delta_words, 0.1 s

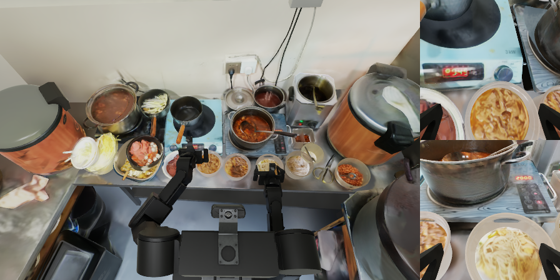R 271 1184 520, 1 39 92, 100 0 -1, 99. L -76 1146 594, 26 65 71, 96 -24 -13, 99. Camera 1331, -1 87 50, 100 1 0

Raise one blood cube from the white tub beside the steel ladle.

L left 12 down 15 near 4 tipnear 11 cw 1 tipleft 5 close 1
